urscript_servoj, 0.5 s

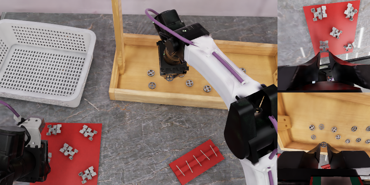R joints 26 132 119 -56 10 20, 456 -83 79, 39 4 -92, 10 -99 0, 24. L joints -9 41 25 -44 2 -7, 161 269 54, 47 -12 -87, -7 -99 9, 31. Camera -23 -3 841, 47 2 -88, 3 -100 0
servoj([0.4622, 2.3080, 2.0842, -0.9811, 0.1712, 0.3481]) # right
rq_move(184) # right
servoj([-0.1635, 0.7178, 0.4386, -0.7702, 0.0322, -0.1228]) # left
rq_move(163) # left

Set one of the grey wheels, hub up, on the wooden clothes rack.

servoj([0.5477, 2.1494, 1.9854, -1.0497, 0.2036, 0.4310]) # right
rq_move(255) # right
servoj([-0.1566, 0.7319, 0.4764, -0.6197, 0.2351, -0.4414]) # left
rq_move(255) # left
